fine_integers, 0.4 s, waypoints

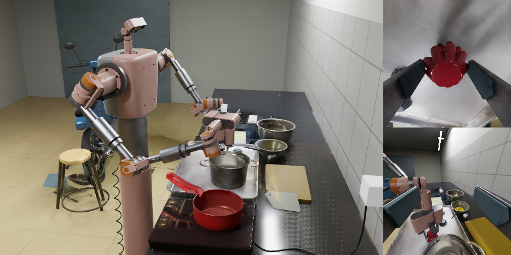R 545 -82 356, 5 100 4, 100 -5 0, 78. L 464 66 51, 1 0 -100, -86 -50 -1, 63. Camera 944 -1677 874, -32 88 -34, 94 34 0
54472,-8192,35565,-12133,-11543,-12661,7800,46417,6637,5051,-27190,15662,-134,6344

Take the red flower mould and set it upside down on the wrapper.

54473,-8187,35546,-12131,-11544,-12667,7774,46442,6434,3994,-27340,15580,4,6078
